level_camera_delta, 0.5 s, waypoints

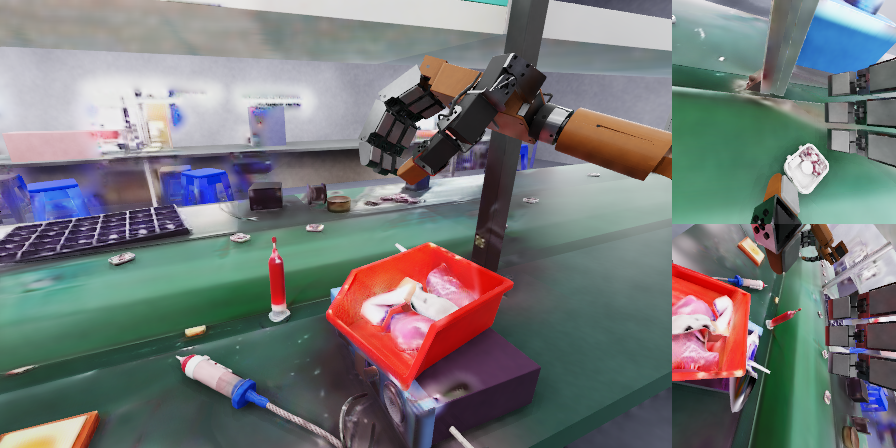R 91 84 441, -47 85 -23, 3 -25 -97, 69, tips -134 -46 136, -172 -125 132, -147 -153 129, -123 -179 116. L -864 337 325, 43 86 -25, -22 -17 -96, 69, tips -132 54 133, -163 133 129, -137 160 128, -111 184 116. Base. Camera 364, 0 35 94, 100 0 0

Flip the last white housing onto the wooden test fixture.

R500500500500500500499t500500500i500500500m499500500r500500500 L498502500500500500499t500500500i499501500m500500500r499501500 B500500500
